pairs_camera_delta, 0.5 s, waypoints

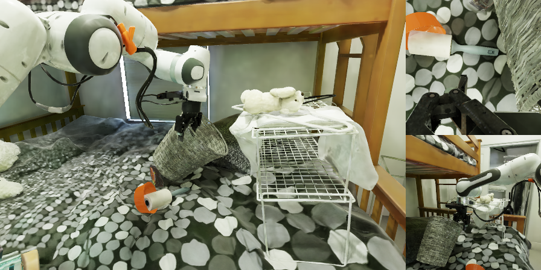R -65 13 988, -16 93 34, 54 -20 82, 77. Camera 560, -4 -95 -30

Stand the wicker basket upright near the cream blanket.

position x=+2 y=-1 z=+4 rotation rx=+0.4 ry=+0.1 rz=-0.2 grip=-4
